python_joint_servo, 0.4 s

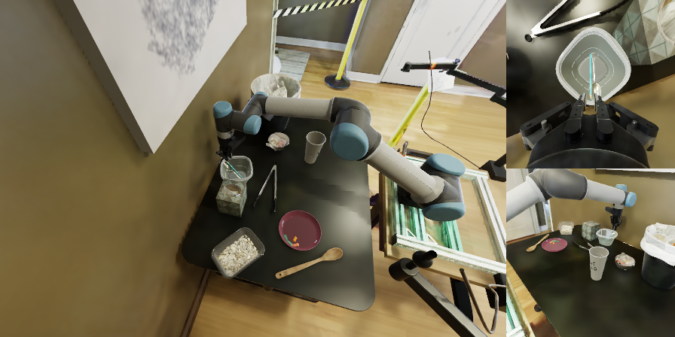R joints -184 -26 37 -101 -90 196, 873 78 133, 0 0 -100, 33 94 0, 17. Camera 515 747 985, 20 -59 -79, -95 -32 -1
arm.servo_j([-3.206, -0.457, 0.651, -1.766, -1.570, 3.418])
arm.gripper.move(0.017)

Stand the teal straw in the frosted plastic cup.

arm.servo_j([-3.204, -0.452, 0.650, -1.765, -1.572, 3.418])
